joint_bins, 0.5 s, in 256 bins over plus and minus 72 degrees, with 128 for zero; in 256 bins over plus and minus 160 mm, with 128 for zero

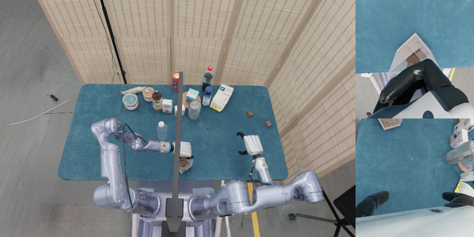R joints 9 -53 3 -111 -89 80 -9, 335 -330 223, 31 52 -80, 89 13 43, 80, tips -14 82 130, -23 149 140, -27 79 86, -39 82 70, -56 79 65. L joints -84 -78 5 -97 92 39 6, 276 -37 121, -24 -4 -97, 1 -100 4, 32, tips 9 97 113, 28 126 139, 30 80 88, 41 82 68, 57 79 64. Camera -136 0 1289, 50 0 -87, 4 -100 2

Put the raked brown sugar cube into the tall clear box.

140 124 133 109 143 120 100 159 129 133 124 127 122 129 128 128 128 128 128 128 128 128 128 130 122 129 134 130 129 128 0 128 128 128 128 128 128 128 128 128 128 128 128 128 128 128
